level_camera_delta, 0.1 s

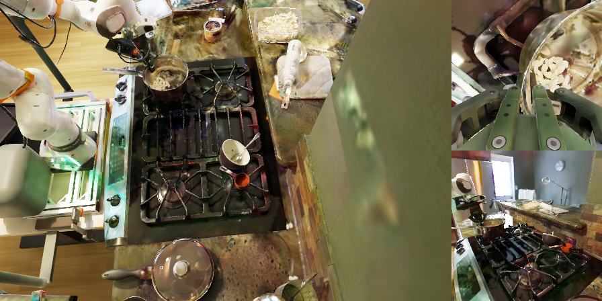R -316 992 872, 17 97 -15, 83 -22 -51, 10. Camera 1110, -1 89 45, 100 1 0

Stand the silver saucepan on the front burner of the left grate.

R502499501500500499490
